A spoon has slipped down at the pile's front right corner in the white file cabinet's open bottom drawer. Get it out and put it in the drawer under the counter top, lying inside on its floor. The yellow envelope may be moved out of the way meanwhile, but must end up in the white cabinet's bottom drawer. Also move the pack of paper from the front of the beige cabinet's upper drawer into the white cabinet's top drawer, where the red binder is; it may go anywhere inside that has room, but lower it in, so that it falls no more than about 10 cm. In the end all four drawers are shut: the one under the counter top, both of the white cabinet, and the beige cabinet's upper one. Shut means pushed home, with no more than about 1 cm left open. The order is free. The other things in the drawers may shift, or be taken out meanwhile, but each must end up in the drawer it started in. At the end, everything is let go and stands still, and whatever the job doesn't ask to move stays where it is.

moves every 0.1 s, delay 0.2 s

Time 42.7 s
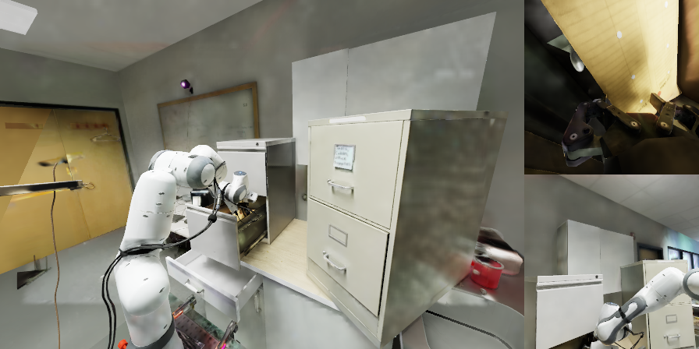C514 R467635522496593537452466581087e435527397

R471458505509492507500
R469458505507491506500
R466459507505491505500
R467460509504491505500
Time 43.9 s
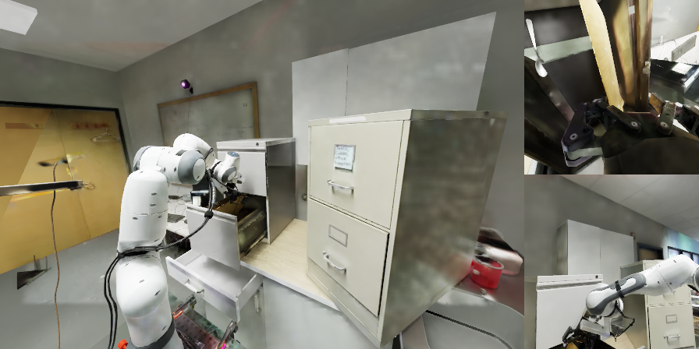C514 R437606533477589539438456565087e428523394

R486512514493500495494
R498511504492500494494
R515505489491499493482
R526498478491498493487
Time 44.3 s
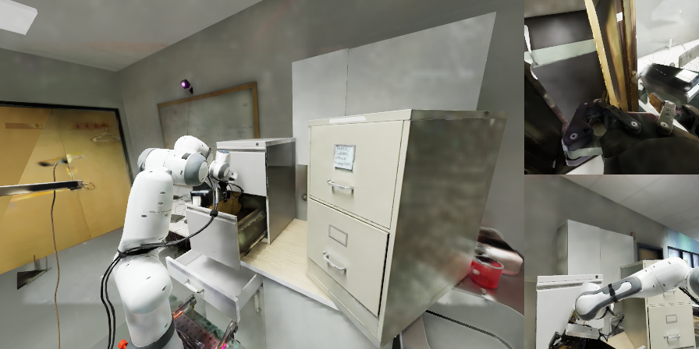C514 R430608537482593533435464567084e428526399

R528495474492498493488
R528497467490497494487
R525500460487496495489
R522502459487495496489
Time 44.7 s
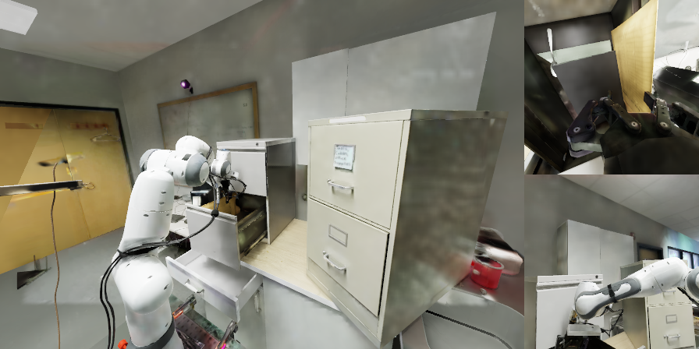C514 R436609532488597523432475569068e428526400

R518508458486495497490
R514514456484495499494
R510516459485495500495
R508519459484495501495
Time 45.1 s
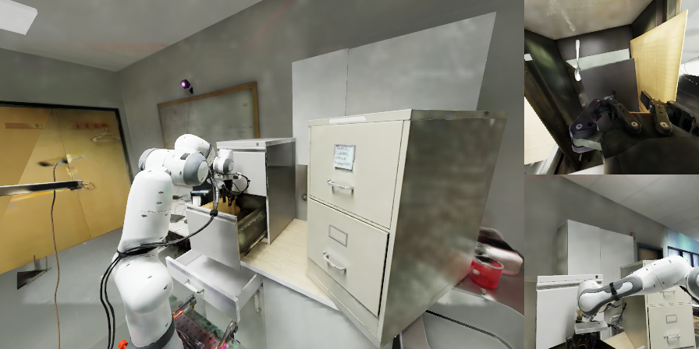C514 R442611521491599508430488571053e428526399

R507522460483495502495
R505523463484495503495
R505525464484495503494
R505525465484495503494
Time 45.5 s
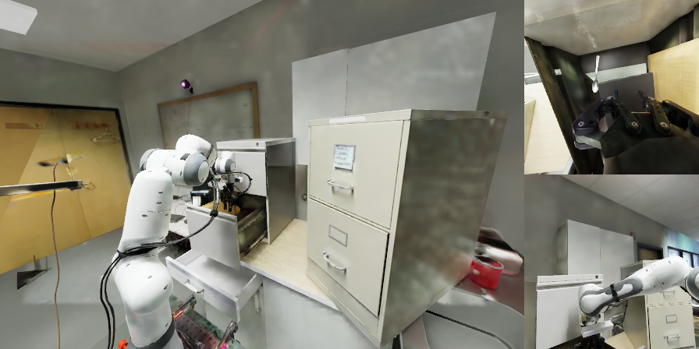C514 R444617507491599489429501570046e429526399

R505523468485495503495
R503516479489495503500
R502514483491496503495
R501511486493496503495
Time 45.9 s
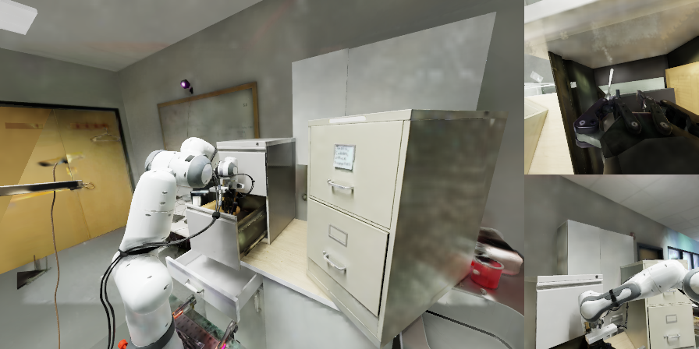C514 R446624496490596472428513568039e431528401

R500510487493496503495
R500509488494496503500
R500508491495496503500
R500507493496496503500
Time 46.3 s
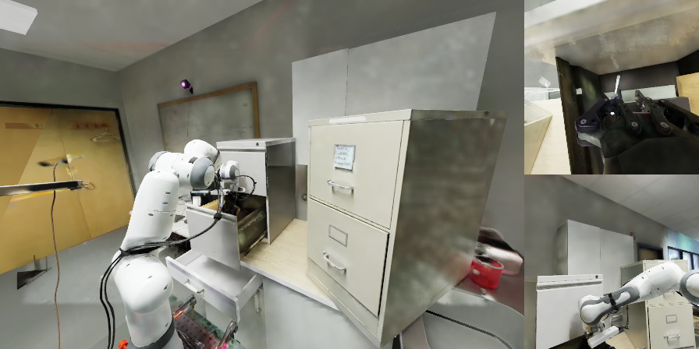C514 R447627490490592463427518566034e433529403

R500506494496496503500
R500506494497496503500
R500506495497496503500
R500505496498497503500
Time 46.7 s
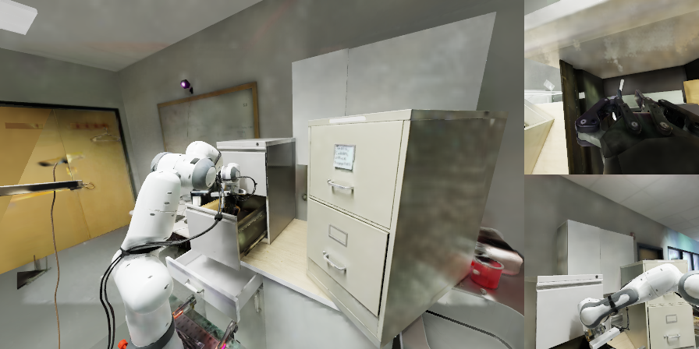C514 R447629487489590458426521564034e433530404

R499503499499497502500
R499502501499497502500
R498501502500497502500
R498501502500497502500
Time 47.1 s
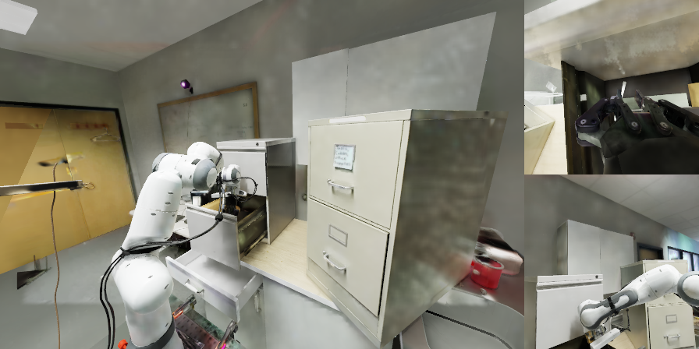C514 R448630485489589456426522564034e434531405

R498501503501497502500
R499501502501497502500
R499501502
hold
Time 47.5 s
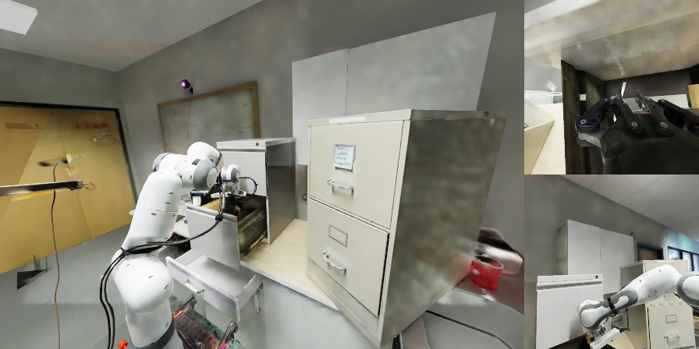C514 R447630485489589456425522562034e434531405

hold
hold
hold
hold
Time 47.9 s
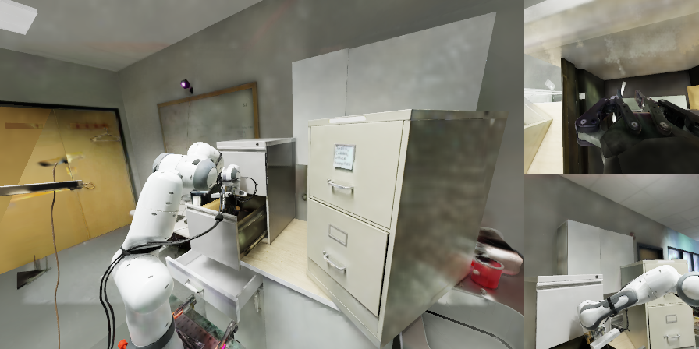C514 R447630486489589456424521561034e434531405

R500515497
R500529493
R500530493
R500539490
R500543488
R500535489
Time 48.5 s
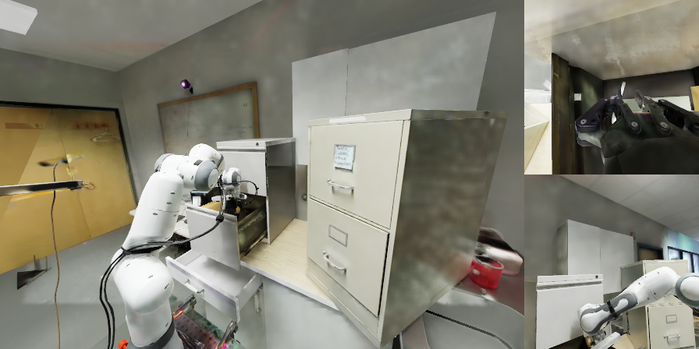C514 R447637485488589455424520561034e435532406

R501537487501500499495
R501540487501500499495
R502532489
R502534488
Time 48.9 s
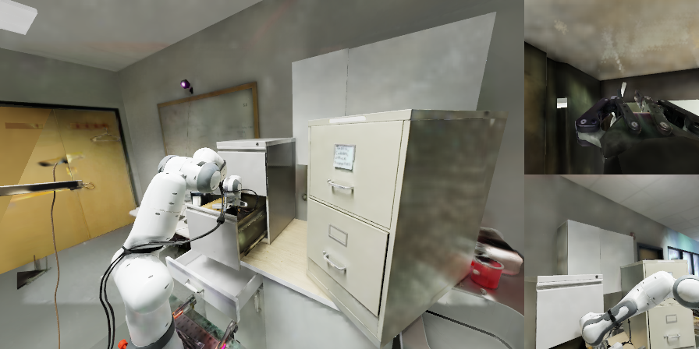C514 R447647483487589455423520561031e436534407

R501532489
R501526491
R501523492
R501521493
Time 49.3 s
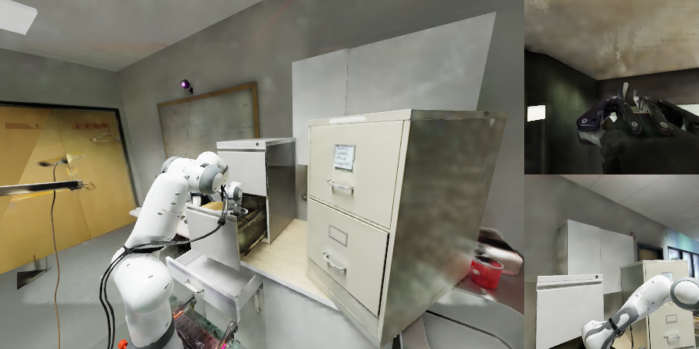C514 R447657480487588455423519561029e438536409

R500515494
R500515494
R500514494
R500514494
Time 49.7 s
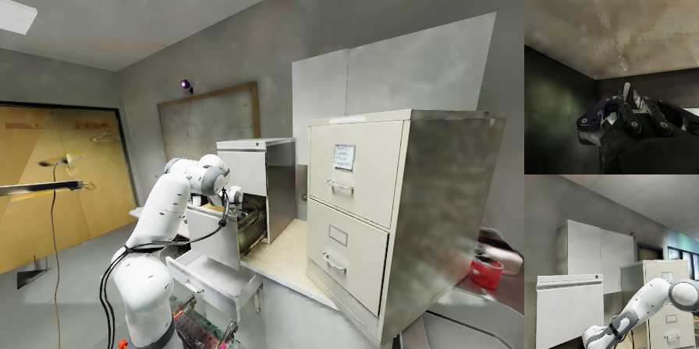C514 R447662479487588455423519561029e439537410

R500511495
R500510495
R500510496
R500511495
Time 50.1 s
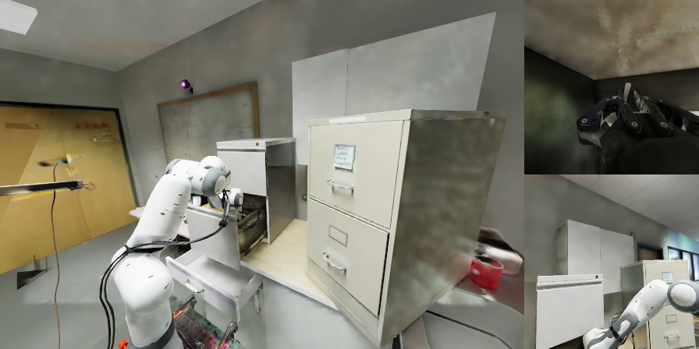C514 R447665478487588455423519561029e440538411

R500513495
R500511495
R499508496
R499507496
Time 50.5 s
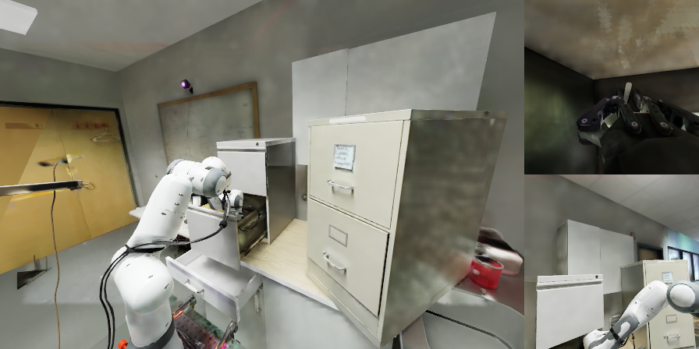C514 R447667478487588455423519560029e440539411

R499507496
R499507496
R499507496
R499507496
R499507496
R499507496
R499507496501502498471
R499507496501502498471
R499507496501502498473
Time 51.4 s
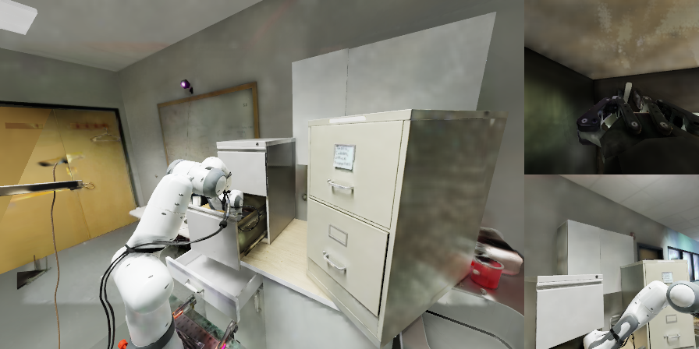C514 R447667478487588455423519560028e440539411

R500505496501502498483
R499505496500502498489
R499505496501501498489
R499505496501501498489
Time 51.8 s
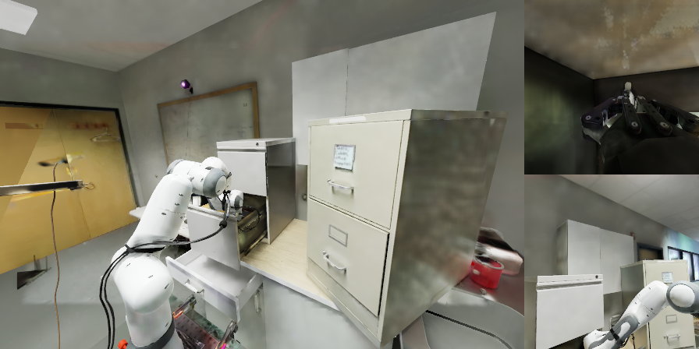C514 R448667478487589456423519561011e440539411

R498505496
R498505496
R498505496
R498505496
R498505496
R498505496
R498505496
R498505496
R498505496
R498505496
R498505496
R498505496
R499497498
R500490500
R501482502
R502474503
R503454506
R503436507
R502422508
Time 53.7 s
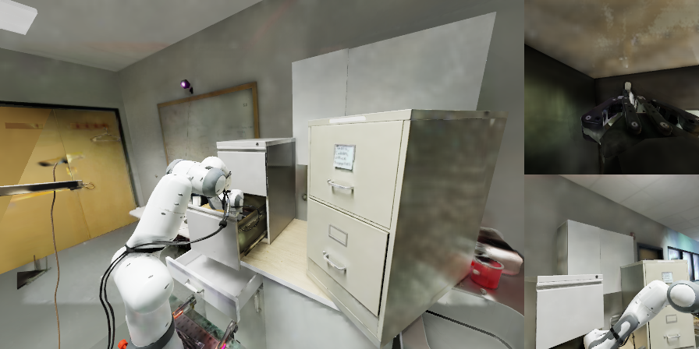C514 R449665479487589456423519561010e440538410

R500415506
R498414505501495502490
R496416505502490502490
R493423505504483503490
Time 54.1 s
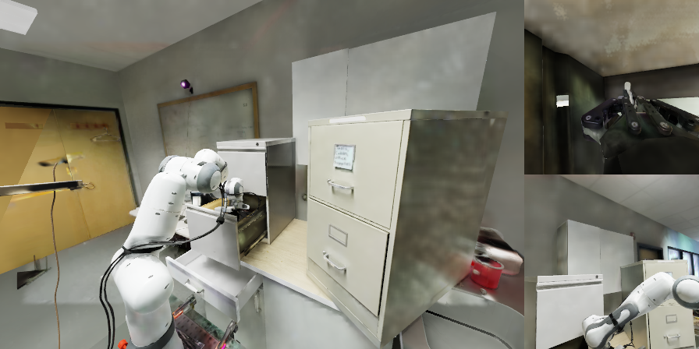C514 R452647482490590457424521561010e436533407

R491429505504478503490
R490435502505475503490
R491440500505474502490
R493443498505473501490
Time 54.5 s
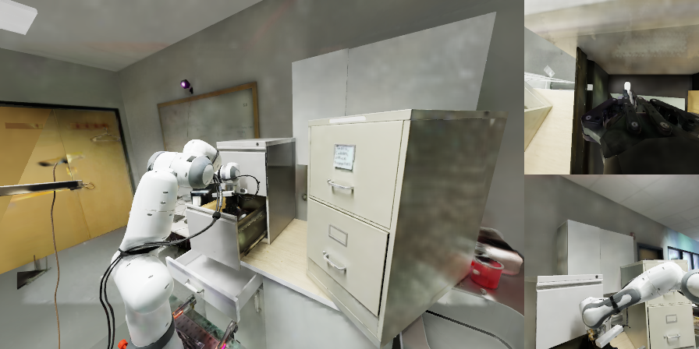C514 R451624486496592460413516546010e430527401

R493445495505472500490
R492447493505472500490
R491449490505472500490
R490452486505472499490
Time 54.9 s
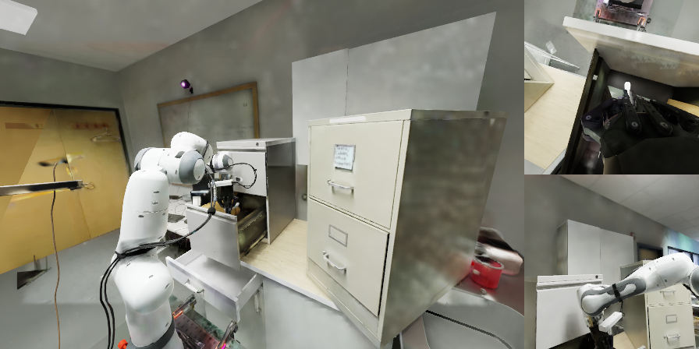C514 R448611488503594466404512526010e425524396

R488456482505472499490
R486462478505473499490
R483467476506473500490
R479473474507473501490
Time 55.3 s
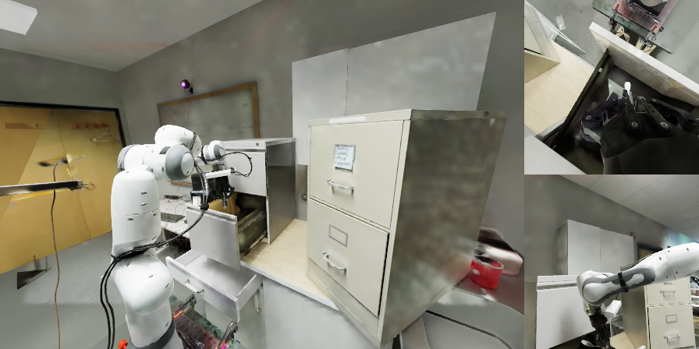C514 R445595487512596475401511496010e417519387

R477478471508473501490
R475485467508473500490
R475490464508473500490
R474497462508473500490
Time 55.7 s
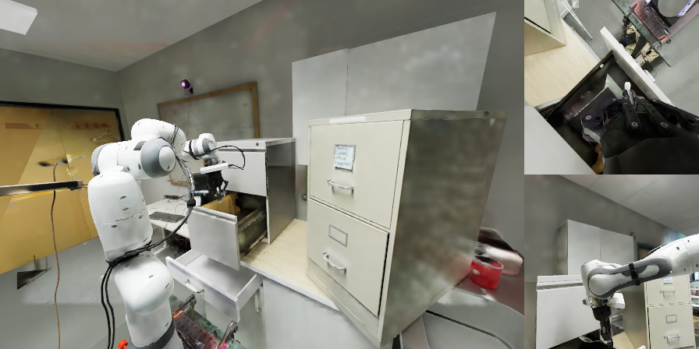C514 R439587483516598485405511469010e408516376

R473502462509474500490
R473510462509474500490
R473515463509474500490
R474525465509473500490
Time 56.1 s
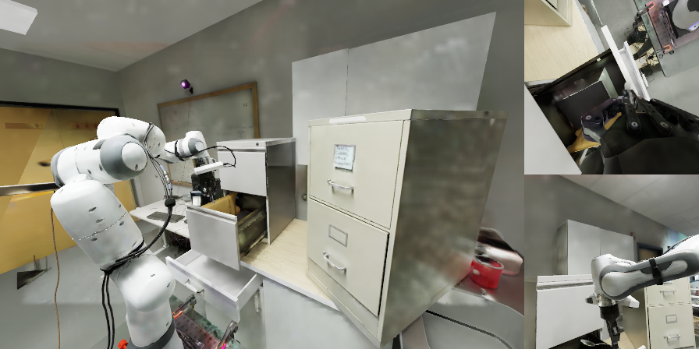C514 R431586477517598494415512448010e398515363

R475532469509473500490
R480541476509475500490
R485547483508477500490
R490544489507481500490
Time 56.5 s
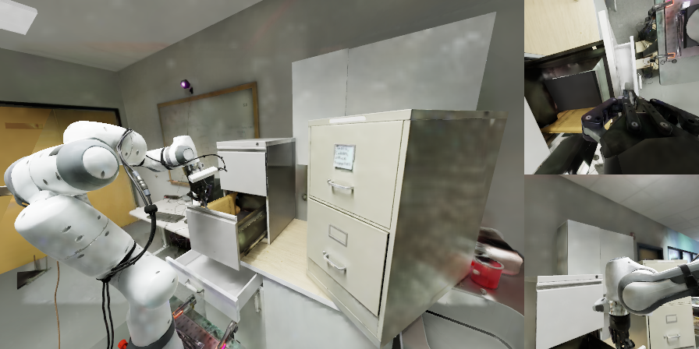C514 R423591470517598506432516428010e392517348

R494540494505485500490
R497534497504488500490
R498528499504491501490
R498523500504493501490
